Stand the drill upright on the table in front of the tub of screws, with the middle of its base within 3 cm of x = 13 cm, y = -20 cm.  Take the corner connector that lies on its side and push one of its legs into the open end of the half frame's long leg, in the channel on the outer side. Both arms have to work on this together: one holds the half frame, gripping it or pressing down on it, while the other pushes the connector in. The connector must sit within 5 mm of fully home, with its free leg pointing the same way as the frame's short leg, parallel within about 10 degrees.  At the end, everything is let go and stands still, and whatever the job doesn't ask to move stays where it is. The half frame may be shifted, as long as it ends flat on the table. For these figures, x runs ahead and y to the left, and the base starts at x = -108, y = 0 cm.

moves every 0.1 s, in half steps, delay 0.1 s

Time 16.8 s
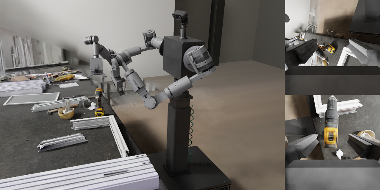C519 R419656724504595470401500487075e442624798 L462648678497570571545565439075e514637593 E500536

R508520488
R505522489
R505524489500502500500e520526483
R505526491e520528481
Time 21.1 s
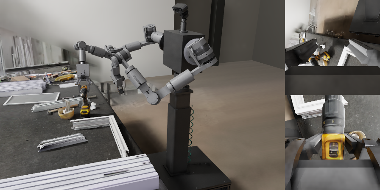C519 R394666717503596471400501491050e443610788 L461646678497570571545565438075e518630593 E500536

Re475534499 L500514500e466548500
Re475534499 L500510500e464546501
Re475534501 L500504500e462544501
Re475534501 Le462542501
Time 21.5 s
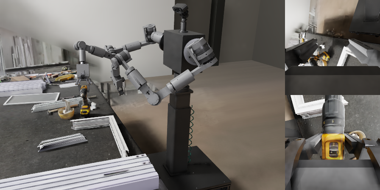C519 R394666717503596471400501491050e443610788 L461647678497570571545565439075e519631593 E500536

Re475534499 Le461542503
Re475534499 Le460542502
Re475536499 Le460542500
Re475536499 Le460542502
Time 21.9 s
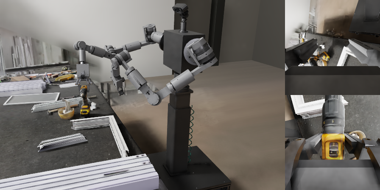C519 R394666717503596471400501491050e443610788 L461647678497570571545565438075e519631593 E500536

R499510497
R497524497
R498520499
R500516500
R498520499
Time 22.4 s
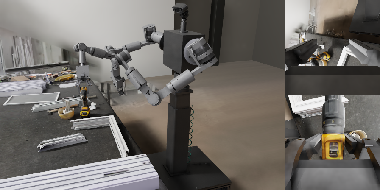C519 R394670717503596471400501491050e444611788 L461647678497570571545565438075e519631593 E500536

R500516500e512512489
R500510500e512510487
R500510500
R500506500
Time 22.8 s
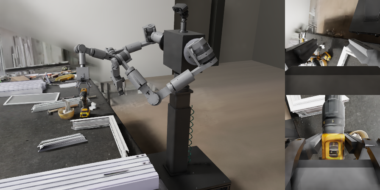C519 R393672717503595470400501491050e445613787 L461647678497570571545565438075e519631593 E500536

R500504500500500500524
R500502500500500500524
R499502502500500500523
R499502502500500500508
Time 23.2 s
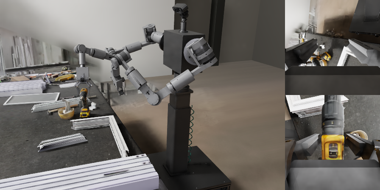C519 R393671716503595470400500491073e445613787 L461647678497570571545565438075e519631593 E500536

hold
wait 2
R500490506
R498480512
R499480510
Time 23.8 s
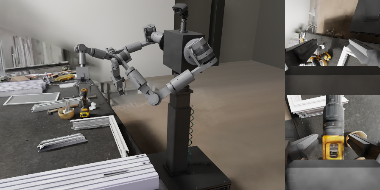C519 R393670717503595470400500490073e445613787 L461647678497570571545565438075e519631593 E500536

R500482515
R498482520e502502501
R497484522e503502499
R499486523
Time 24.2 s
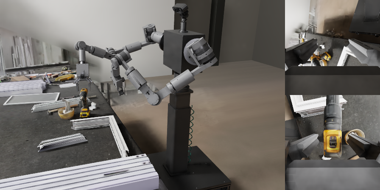C519 R392666720503595469400500491073e445612789 L461647678497570571545565438075e519631593 E500536

R499486523
R497486524
R498492514
R498494514
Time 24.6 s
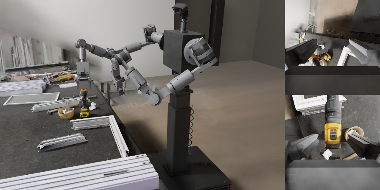C519 R392663725503595470400500491073e444613791 L461647678497570571545565438075e519631593 E500536

R498492520
R498492520
R499494518e502504501
R499494518e503504497
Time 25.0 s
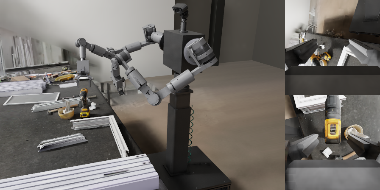C519 R392661728503595469400500491073e444613793 L461647678497570571545565438075e519631593 E500536

R499494516
R500496515
R500496513
R499496510
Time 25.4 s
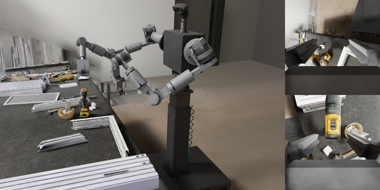C519 R392660732503595470400500491073e444613793 L461647678497570571545565438075e519631593 E500536

R499496510
R499496510
R498498506
R499498504
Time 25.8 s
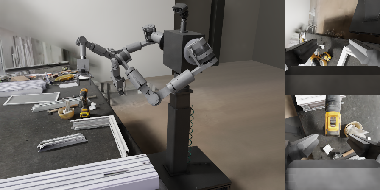C519 R392659734503595470400500491073e444613795 L461647678497570571545565438075e519631593 E500536

R500498506
R500498508
R500498506e505502491
R500498506e505502489
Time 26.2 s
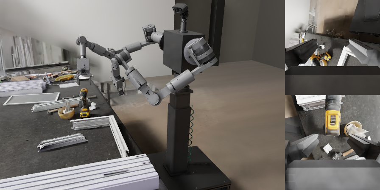C519 R391658735503595469400500491073e443613795 L461647678497570571545565438075e519631593 E500536

R501500504
R500498506
R500498506
R498498506
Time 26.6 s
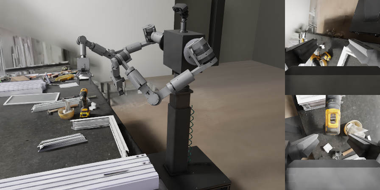C519 R391658736503595469400500491073e444614795 L461647678497570571545565438075e519631593 E500536

R498498506
R500498506
R500498506
R499498504
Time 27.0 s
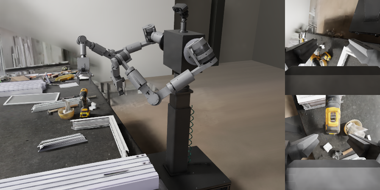C519 R391658738503595470400500491073e444614795 L461647678497570571545565438075e519631593 E500536

hold
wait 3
R501506503502496501500e499502502
R503520511506486506500e501508509
R505536525509474511500e505518518
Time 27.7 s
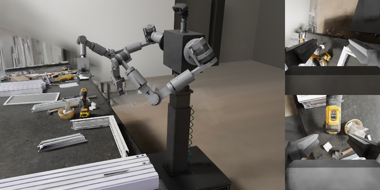C519 R392659739503596471401499487073e444614796 L461647678497570571545565438075e519631593 E500536

R510550535513462512500e507526525
R514562542517454514500e510528530
R519570548519450512500e512532535
R526574550522446511500e513532540
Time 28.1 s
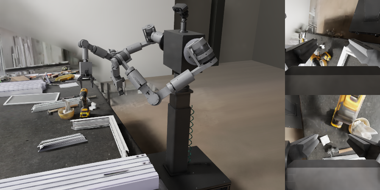C519 R395672748501599484413493451073e446620803 L461647678497570571545565438075e519631593 E500536

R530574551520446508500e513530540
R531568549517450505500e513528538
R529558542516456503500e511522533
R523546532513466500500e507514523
